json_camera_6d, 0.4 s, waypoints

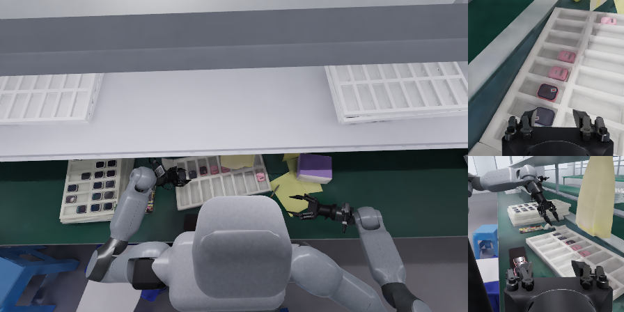R 244 212 1099, -90 -9 43, 28 -87 40, 66. L -239 100 1288, 50 -1 87, 52 80 -29, 61. Camera 1343, -2 -39 -92
{"right": {"position": [0.244, 0.212, 1.099], "rotation": [-0.334, -0.478, -0.812, 0.278, -0.873, 0.400], "gripper": 0.066}, "left": {"position": [-0.239, 0.100, 1.288], "rotation": [0.695, -0.593, -0.407, 0.517, 0.805, -0.291], "gripper": 0.061}}

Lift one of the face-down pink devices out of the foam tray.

{"right": {"position": [0.175, 0.233, 1.085], "rotation": [-0.276, -0.368, -0.888, -0.018, -0.922, 0.387], "gripper": 0.066}, "left": {"position": [-0.130, 0.065, 1.369], "rotation": [0.856, -0.359, -0.373, 0.211, 0.900, -0.383], "gripper": 0.060}}
